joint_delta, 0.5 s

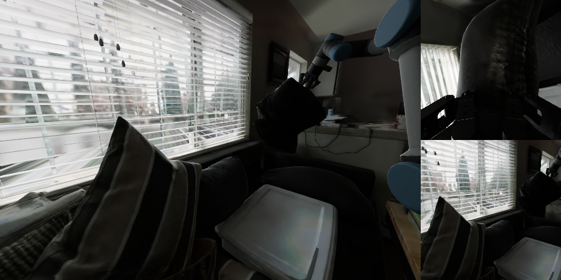R joints -242 -70 63 -112 -73 53, 534 -549 926, 49 -27 -83, -80 25 -55, 30. Camera 305 622 826, 66 -72 -21, -74 -67 -3

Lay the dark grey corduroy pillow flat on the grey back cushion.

R464520486477535431470
